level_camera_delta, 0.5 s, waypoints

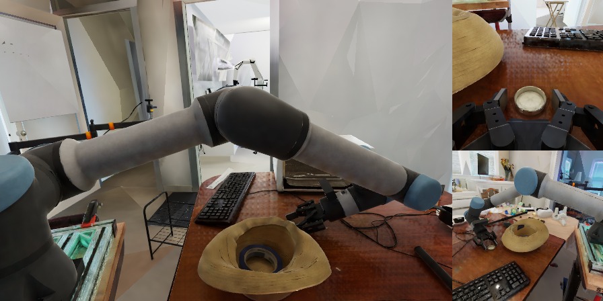R 187 436 640, -89 44 14, 16 0 99, 60. Camera 455, -1 28 96, 100 5 0

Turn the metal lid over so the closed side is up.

R494500502500500500501
